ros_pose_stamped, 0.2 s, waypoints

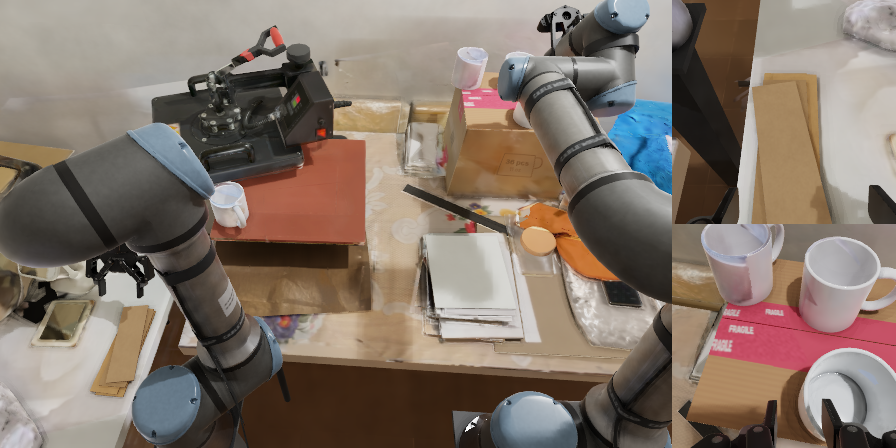R 717 -394 378, 55 9 -83, 19 -98 2, 34. L 265 541 75, -65 0 -76, 0 100 0, 87. Camera -202 1 968, 63 5 -78, 7 -100 0
right_pose: {position: {x: 0.7167, y: -0.3944, z: 0.3781}, orientation: {x: -0.952, y: -0.094, z: -0.291, w: 0.019}}
right_gripper: {position: 0.0336}
left_pose: {position: {x: 0.2651, y: 0.5413, z: 0.0752}, orientation: {x: 0.003, y: -0.939, z: -0.002, w: 0.345}}
left_gripper: {position: 0.0873}

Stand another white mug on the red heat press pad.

right_pose: {position: {x: 0.7244, y: -0.4045, z: 0.3747}, orientation: {x: -0.952, y: -0.089, z: -0.292, w: 0.017}}
right_gripper: {position: 0.0339}
left_pose: {position: {x: 0.2658, y: 0.5414, z: 0.0752}, orientation: {x: 0.006, y: -0.939, z: -0.001, w: 0.343}}
